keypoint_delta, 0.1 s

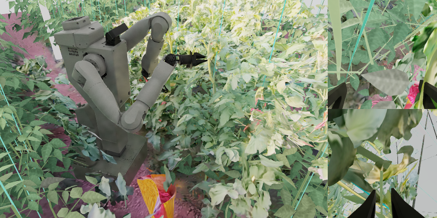R 248 573 1367, 100 0 8, -5 -73 68, 19. L 23 934 1605, 73 62 -30, -6 -38 -92, 89. Camera 1715, 0 56 83, 100 0 0

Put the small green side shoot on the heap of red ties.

R510500500500503497499497503
